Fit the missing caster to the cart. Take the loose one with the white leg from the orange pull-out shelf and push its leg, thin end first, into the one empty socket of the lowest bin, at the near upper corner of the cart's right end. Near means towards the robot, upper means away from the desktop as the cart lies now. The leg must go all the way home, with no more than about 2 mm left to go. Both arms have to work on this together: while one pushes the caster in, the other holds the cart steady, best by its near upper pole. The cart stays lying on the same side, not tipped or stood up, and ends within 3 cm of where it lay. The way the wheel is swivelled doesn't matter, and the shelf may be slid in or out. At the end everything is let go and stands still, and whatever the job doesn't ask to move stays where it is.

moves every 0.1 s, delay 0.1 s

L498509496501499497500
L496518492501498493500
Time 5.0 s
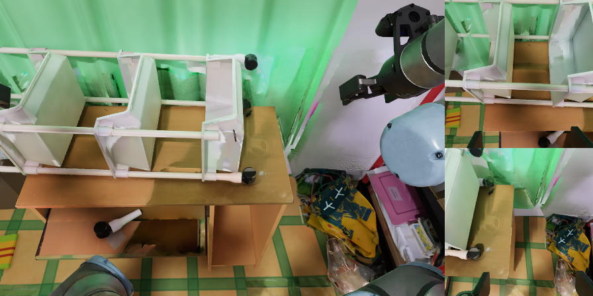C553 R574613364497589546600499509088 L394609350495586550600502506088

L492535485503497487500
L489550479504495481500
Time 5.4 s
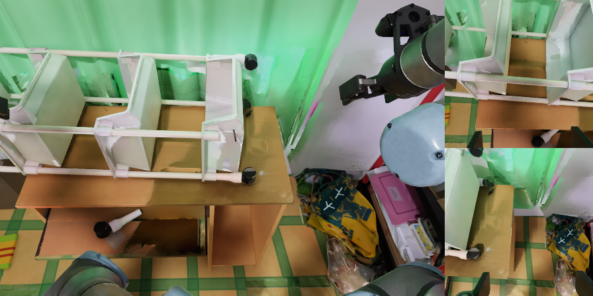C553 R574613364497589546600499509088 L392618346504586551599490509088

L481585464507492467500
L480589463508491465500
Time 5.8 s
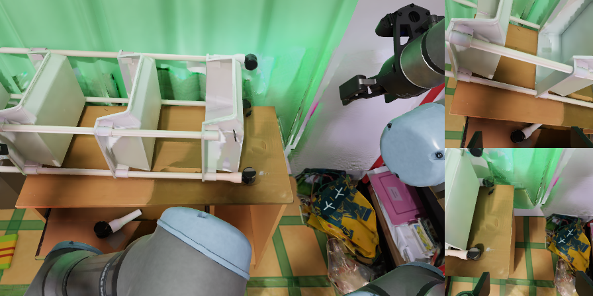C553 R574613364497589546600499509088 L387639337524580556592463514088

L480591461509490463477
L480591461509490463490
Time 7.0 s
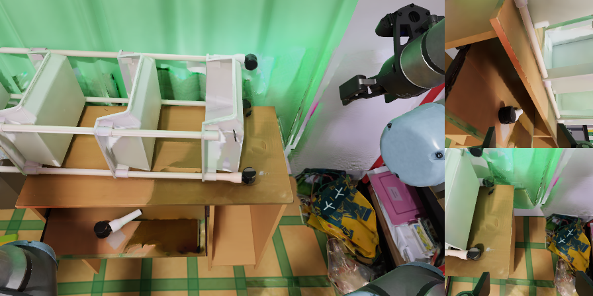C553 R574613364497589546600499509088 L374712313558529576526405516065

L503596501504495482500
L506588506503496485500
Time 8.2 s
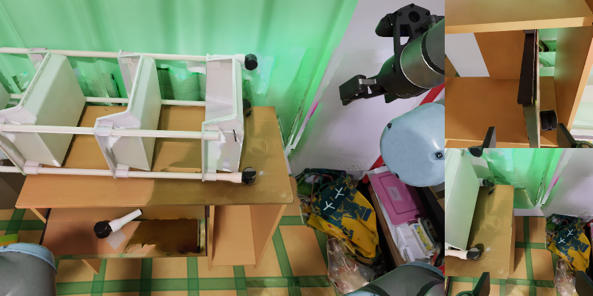C553 R574613364497589546600499509088 L377740317558517579511401513065

hold
L505499506
L510499513
L516498520
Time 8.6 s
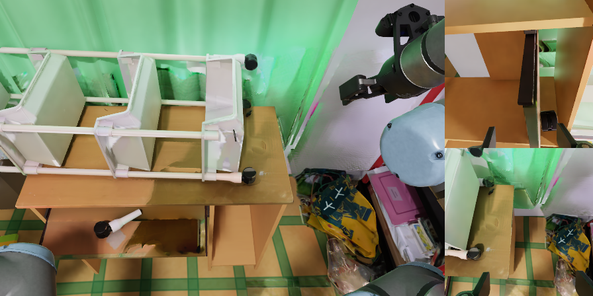C553 R574613364497589546600499509088 L377740317558517579511401513065

L520498526
L520498526
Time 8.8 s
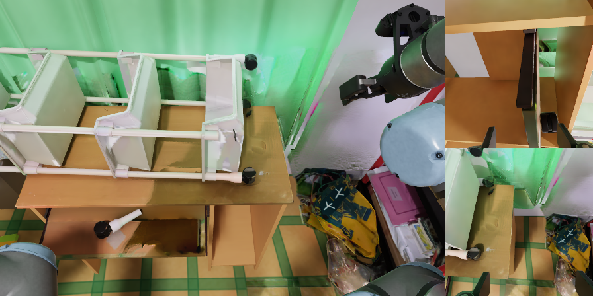C553 R574613364497589546600499509088 L379740320558517579511402513065

L519499524
L514499518499500499460
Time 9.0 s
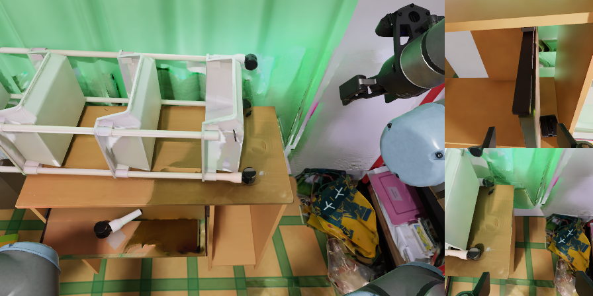C553 R574613364497589546600499509088 L381740323558517579511402513065

L509499512499500499460
L505499507499500499460
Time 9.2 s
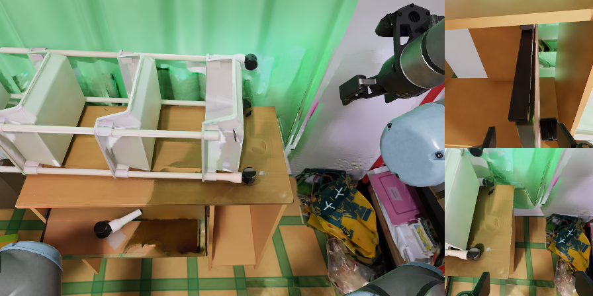C553 R574613364497589546600499509088 L383740326558517579511402514057

L503499504
L502500502500500500460
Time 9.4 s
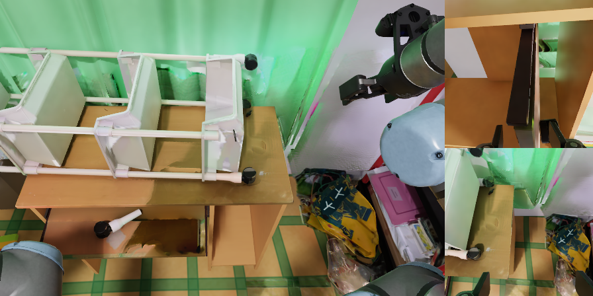C553 R574613364497589546600499509088 L383740326558517579510402514036

L501500501500500500465
L501500500500500500476
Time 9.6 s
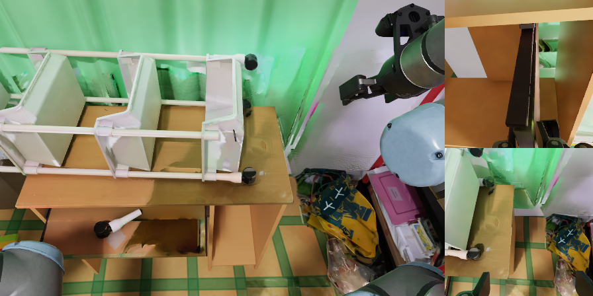C553 R574613364497589546600499509088 L384740326558518579510402514024

L501500500500500500476
L501500491500500500480
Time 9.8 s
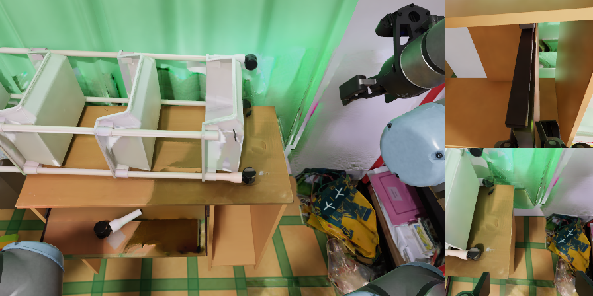C553 R574613364497589546600499509088 L384740326558517579510402514021

L501500483500500500480
L502500471500500500480
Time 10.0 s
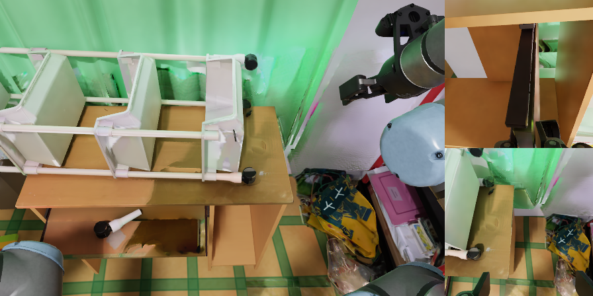C553 R574613364497589546600499509088 L384740326558518579510402514021

L502500461
L502500456
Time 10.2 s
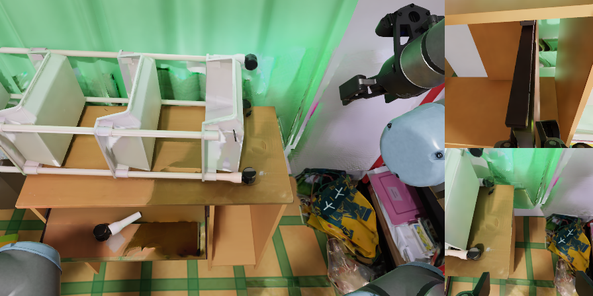C553 R574613364497589546600499509088 L384740322558518579510402514021

L502500453
L502500457
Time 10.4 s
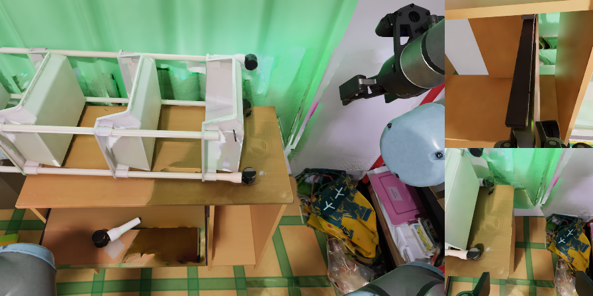C553 R574613364497589546600499509088 L384740316558518579510402514021

L502500463
L501500474
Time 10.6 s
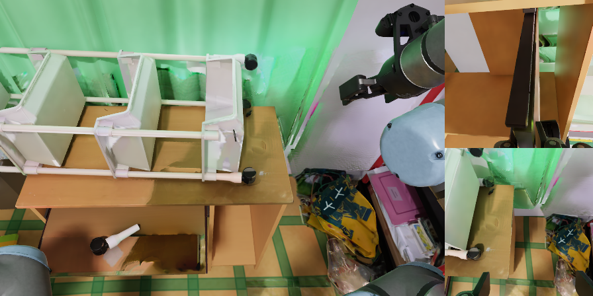C553 R574613364497589546600499509088 L384740311558518579510402514021

L501500483
L500500491
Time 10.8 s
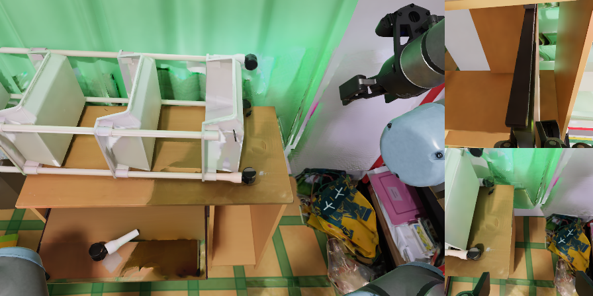C553 R574613364497589546600499509088 L384740308558518579510402514021

L500500495
L500500497
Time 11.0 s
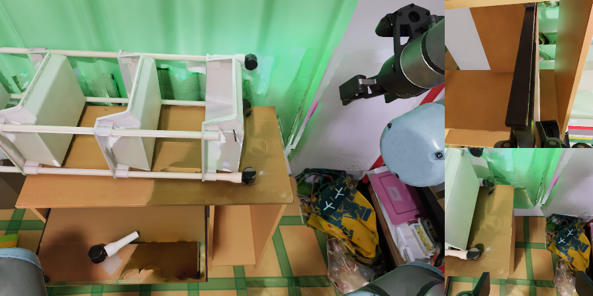C553 R574613364497589546600499509088 L384740308558518579510402514021

hold
hold
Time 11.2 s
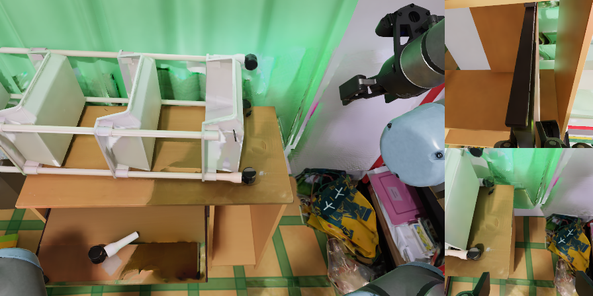C553 R574613364497589546600499509088 L384740307558518579510402514021

hold
L500500498500501500534
L500500498500501500534
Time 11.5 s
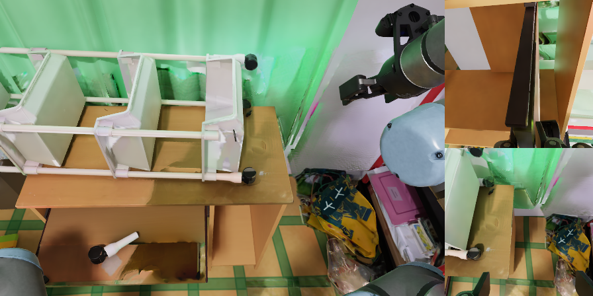C553 R574613364497589546600499509088 L384740307558518579510402514021

L500500498500501500534
L500500497500501500534
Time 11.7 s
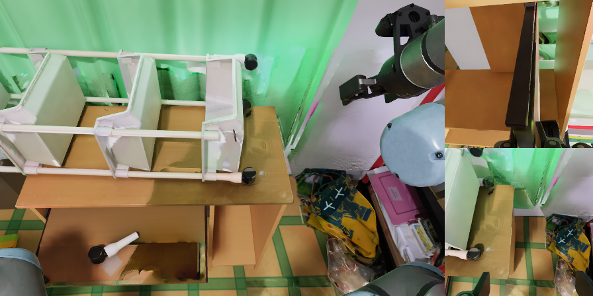C553 R574613364497589546600499509088 L384740307559517579510402514031

L497498488500503499524
L495496478500506499509
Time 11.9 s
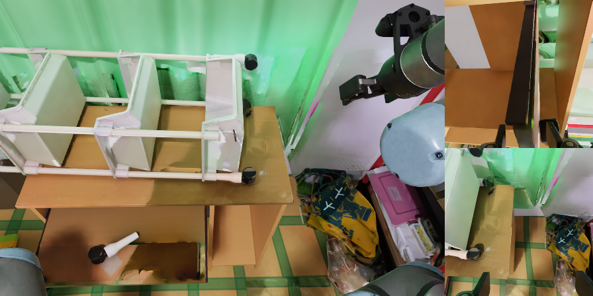C553 R574613364497589546600499509088 L384740306560517578510402514055

L495485472493511498500
L494475469487515498500
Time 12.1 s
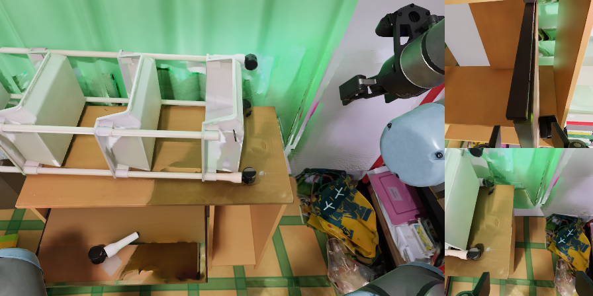C553 R574613364497589546600499509088 L384738303563518576510402515055

L500462478475518498500
L505452489466520498500
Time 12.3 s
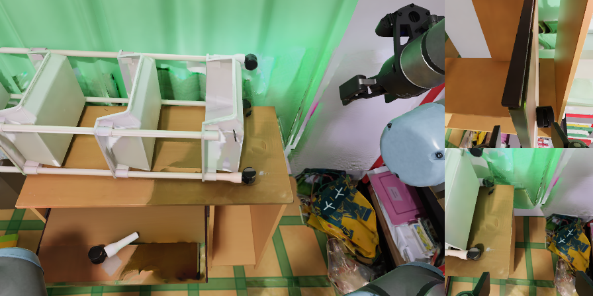C553 R574613364497589546600499509088 L383736300567521571510402520055

L517453506457513499500
L529457520450506500500
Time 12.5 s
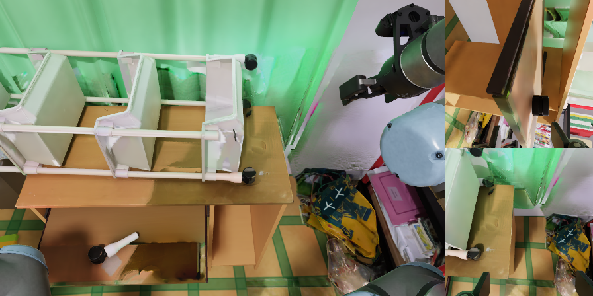C553 R574613364497589546600499509088 L384730299573531561512406533055

L540464531445499503500
L547469538443494505500
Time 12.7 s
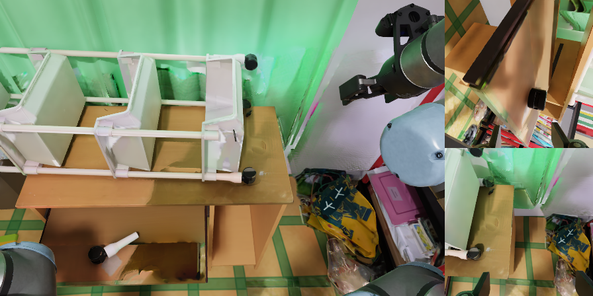C553 R574613364497589546600499509088 L387724301574544551513416553055

L552476541444490507500
L554480542445487509500
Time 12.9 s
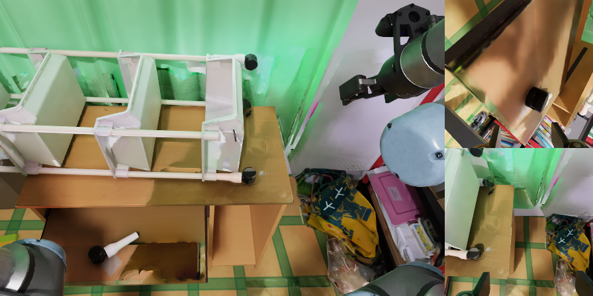C553 R574613364497589546600499509088 L393721306572557540514432572055

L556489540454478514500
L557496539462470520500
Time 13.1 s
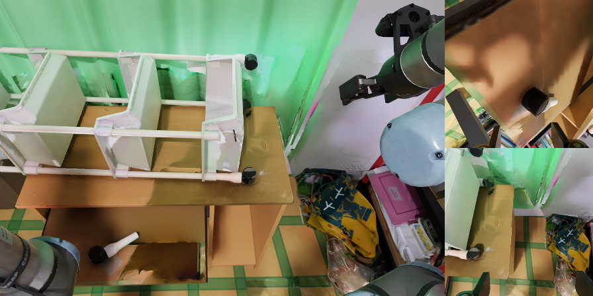C553 R574613364497589546600499509088 L399719311568568529512451586055

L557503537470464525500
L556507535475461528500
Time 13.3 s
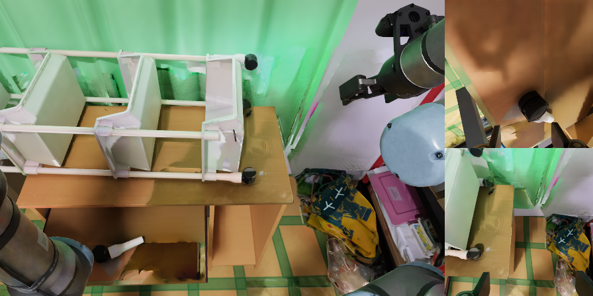C553 R574613364497589546600499509088 L406718316557578525505467594055

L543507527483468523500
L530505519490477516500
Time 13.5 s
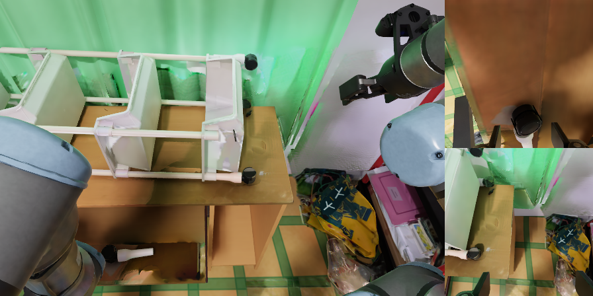C553 R574613364497589546600499509088 L412719319544587524494477597055

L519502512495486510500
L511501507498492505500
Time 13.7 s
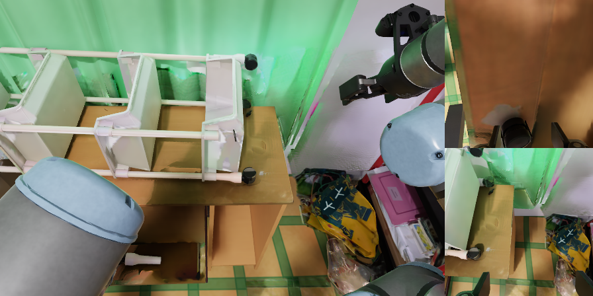C553 R574613364497589546600499509088 L416720321536590524486480597055

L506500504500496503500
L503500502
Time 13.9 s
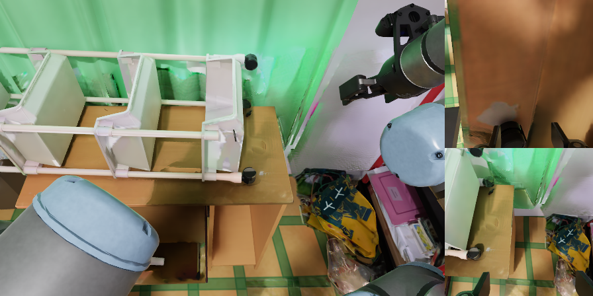C553 R574613364497589546600499509088 L417720322533591524484480597055

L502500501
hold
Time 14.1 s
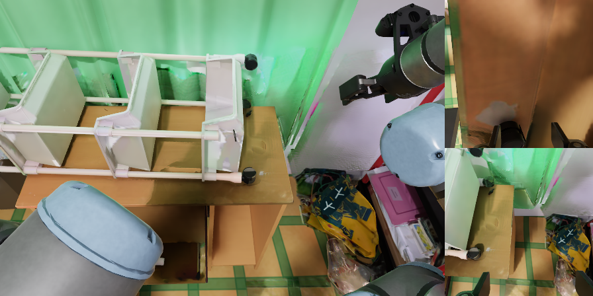C553 R574613364497589546600499509088 L417720322532591525484480597055

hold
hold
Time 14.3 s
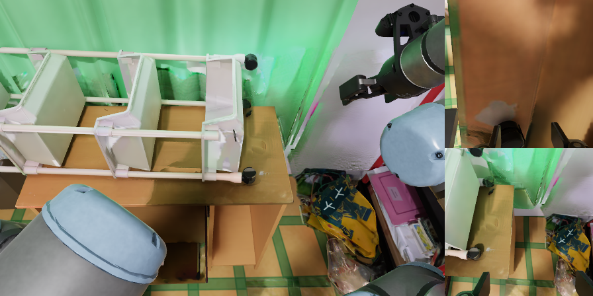C553 R574613364497589546600499509088 L417720322532591525483479596055

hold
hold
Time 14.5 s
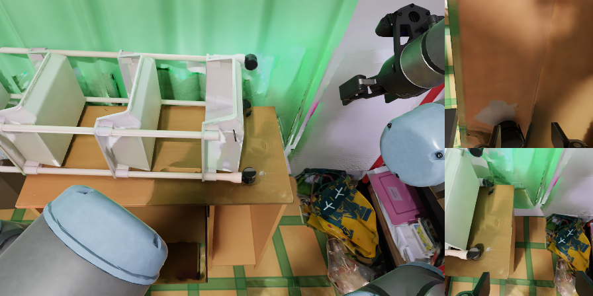C553 R574613364497589546600499509088 L417720322532591525484479596055

hold
L501500501495499501500
L503499502490498503500
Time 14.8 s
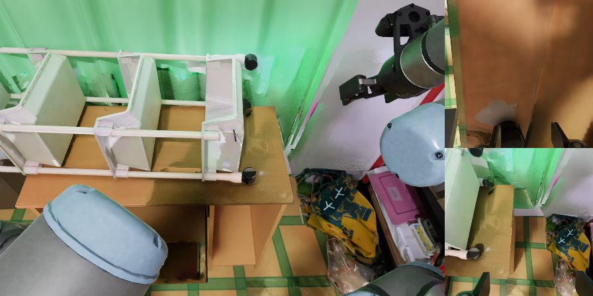C553 R574613364497589546600499509088 L417720322532591525484479596055

L508499507483493507500
L514500511477488512500
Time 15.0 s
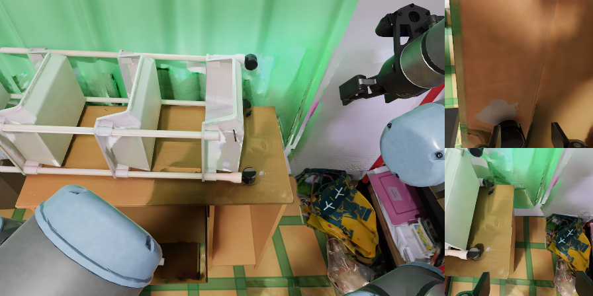C553 R574613364497589546600499509088 L418720322531593521483484597055

L526503518479479518500
L526504518484480518500
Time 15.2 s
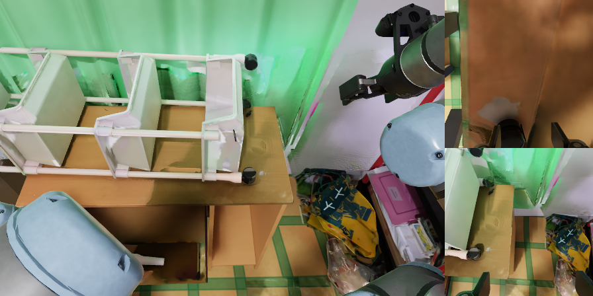C553 R574613364497589546600499509088 L420720323525596512478493597055

L535507523489474522500
L530506520494479519500
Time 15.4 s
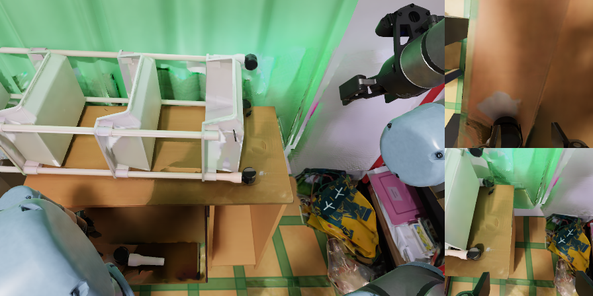C553 R574613364497589546600499509088 L423721326516598507470498595055

L535507522496476521500
L539508524497474523500
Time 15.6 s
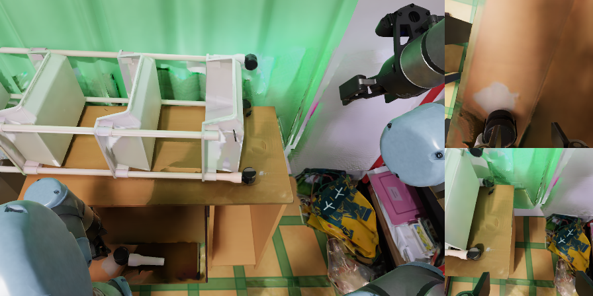C553 R574613364497589546600499509088 L427722328507600505461498592055

L537507522497476521500
L534506520498478519500
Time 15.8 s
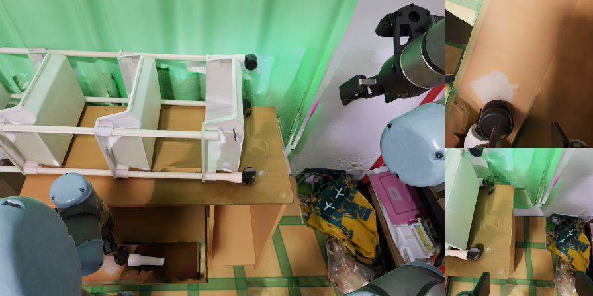C553 R574613364497589546600499509088 L432723331497600504451495587055

L524504514499485514500
L516503509500490509500
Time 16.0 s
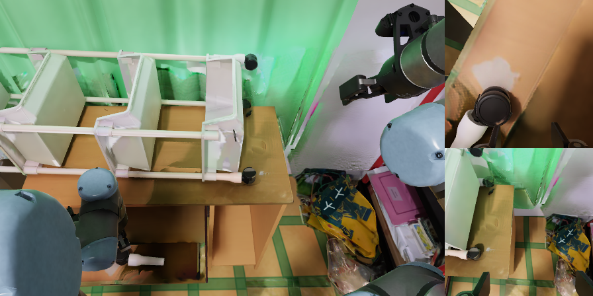C553 R574613364497589546600499509088 L435723333489599502445492583055

L509502505500495505500
L504501503500497503500
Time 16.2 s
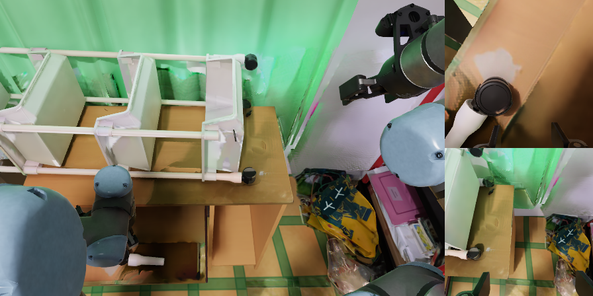C553 R574613364497589546600499509088 L437724334486599502442490581055

L502500502
hold
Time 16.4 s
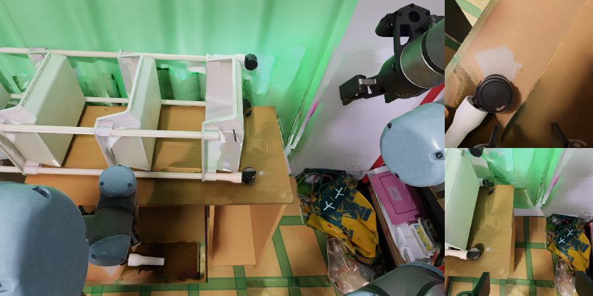C553 R574613364497589546600499509088 L438724334485599502441490580055

hold
hold
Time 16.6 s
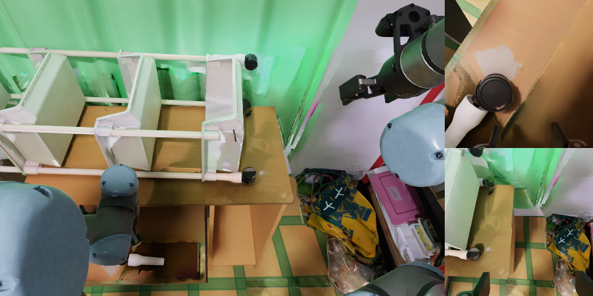C553 R574613364497589546600499509088 L438724334484599501441490580055

hold
hold
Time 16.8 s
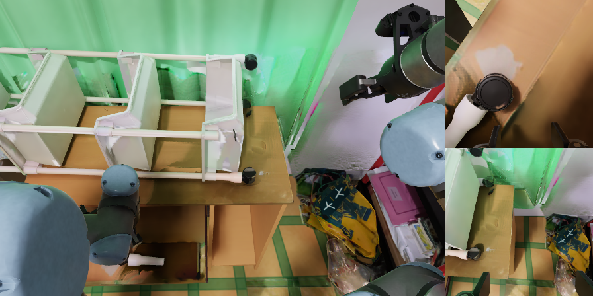C553 R574613364497589546600499509088 L438724334484599501441489580055

hold
L507498494499507499500
L515497489498514499500
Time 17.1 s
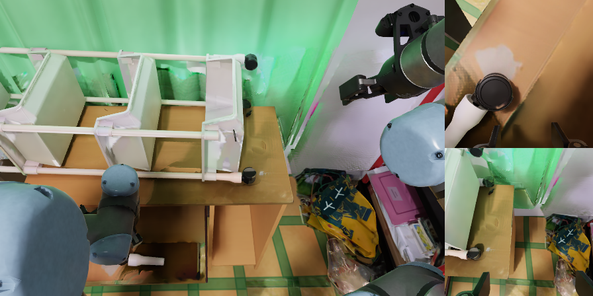C553 R574613364497589546600499509088 L438724334484599501441489580055

L530495479496527499500
L543494470494538499500
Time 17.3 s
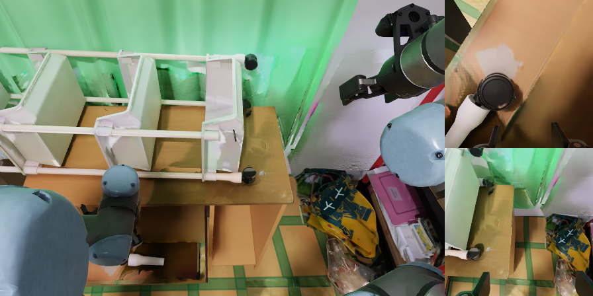C553 R574613364497589546600499509088 L440723333485599502447491584055

L550498465493544499500
L554501462492548499500
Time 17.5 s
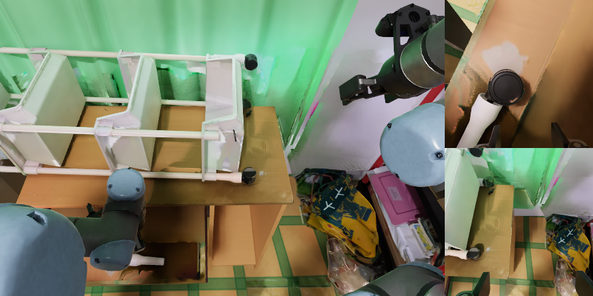C553 R574613364497589546600499509088 L447723328486599501466494594055

L547504466493542499500
L540505471494536500500
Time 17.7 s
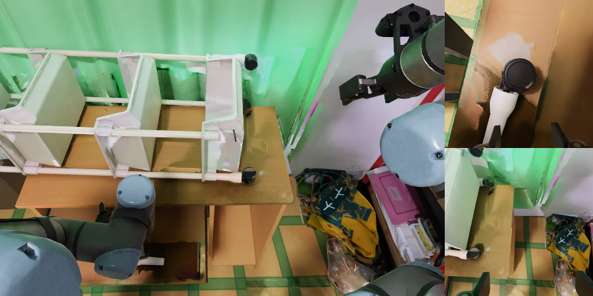C553 R574613364497589546600499509088 L452723325486599501481496598055

L527504480496524500500
L517504487497515500500
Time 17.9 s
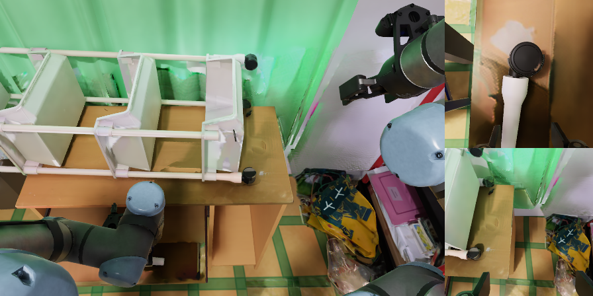C553 R574613364497589546600499509088 L456723322486599501495498600055

L509502492498508500500
L505502496499504500500
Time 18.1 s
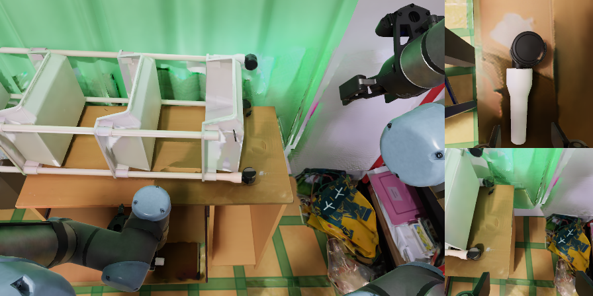C553 R574613364497589546600499509088 L458724320486599500500500600055

L502501498
hold
